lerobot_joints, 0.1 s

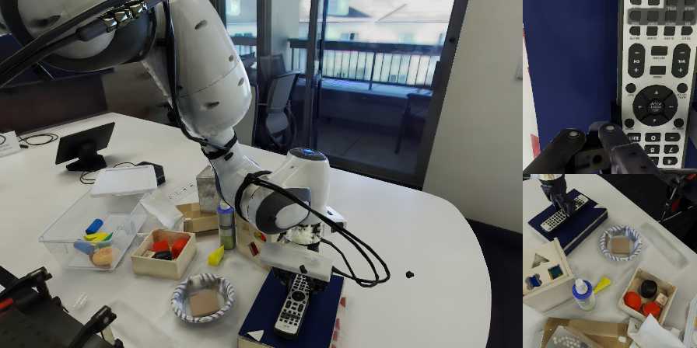R joints -40 51 6 -104 -12 155 -34, 521 -335 71, 0 0 -100, -14 99 0, 49. Camera -1 -543 642, 78 45 -44, 50 -87 -1
{"j1.pos": -39.9, "j2.pos": 51.1, "j3.pos": 6.4, "j4.pos": -104.1, "j5.pos": -11.6, "j6.pos": 155.1, "j7.pos": -34.3, "grip.pos": 56}

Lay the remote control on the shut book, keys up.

{"j1.pos": -39.9, "j2.pos": 50.7, "j3.pos": 6.3, "j4.pos": -104.3, "j5.pos": -11.7, "j6.pos": 154.6, "j7.pos": -34.3, "grip.pos": 10}
